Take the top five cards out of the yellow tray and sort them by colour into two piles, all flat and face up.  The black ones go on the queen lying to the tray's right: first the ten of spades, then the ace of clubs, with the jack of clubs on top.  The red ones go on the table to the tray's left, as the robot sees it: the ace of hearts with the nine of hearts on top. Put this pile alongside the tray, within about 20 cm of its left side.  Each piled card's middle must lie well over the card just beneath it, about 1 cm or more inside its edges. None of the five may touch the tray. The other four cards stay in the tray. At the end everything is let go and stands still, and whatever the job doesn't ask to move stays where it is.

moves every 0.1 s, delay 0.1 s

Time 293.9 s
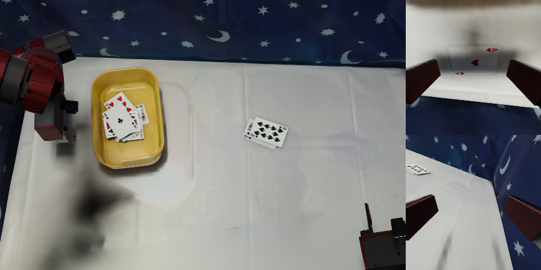C568 R604775320503535594595470508092e581749175 L418786375500600501503501400091e442654330

L531471503500536500476
L535480504500541500493
L537486504500543500500
L537494503500539500500
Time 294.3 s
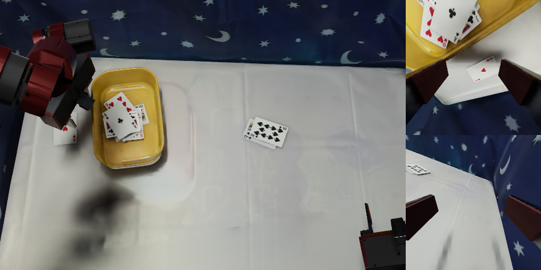C568 R604775320503535594595470508092e581749175 L433777376500600500446500416069e446647325

L537499503501535500500e519506490
L534506502500525500500e523514491
L531511502500515500500
L521512501500507500500
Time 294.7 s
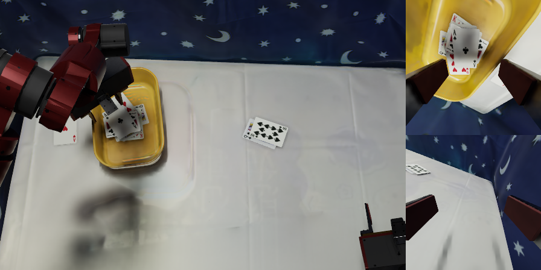C568 R604775320503535594595470508092e581749175 L447778377500600501418501443069e452649322

L513510500
L506506500
L501502500e506505498
Le505503498
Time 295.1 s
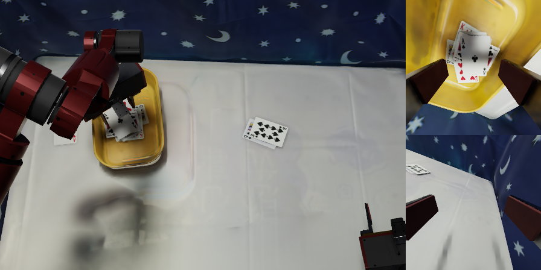C568 R604775320503535594595470508092e581749175 L451781377500600500417501444069e455653321

hold
hold
hold
L500506500
L500512500
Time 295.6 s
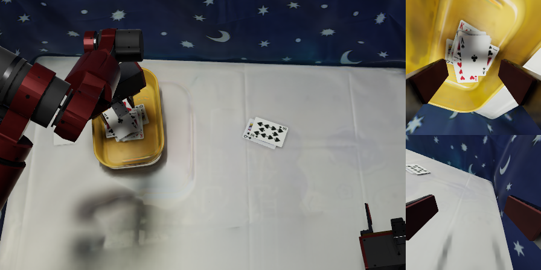C568 R604775320503535594595470508092e581749175 L451782377500600500417500444069e456655321

L499518500
L498521500499500501500
L499519499
L499517499
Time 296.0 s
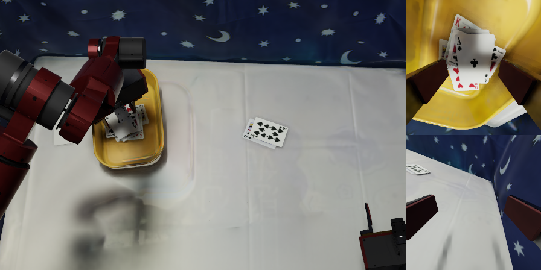C568 R604775320503535594595470508092e581749175 L451789377500600500417500444069e456659322

L499512500
L500508500e504510499
L500505500e505507498
L500503499
